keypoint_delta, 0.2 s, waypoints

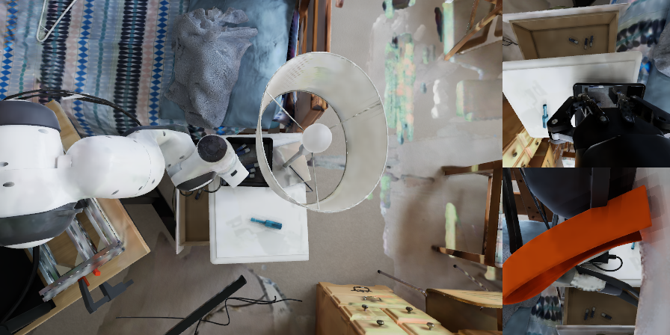R -72 1092 115, 5 100 -4, 4 4 100, 53. Camera 1230, 0 99 11, 100 0 0

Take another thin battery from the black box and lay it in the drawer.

R509527500505501506505500497
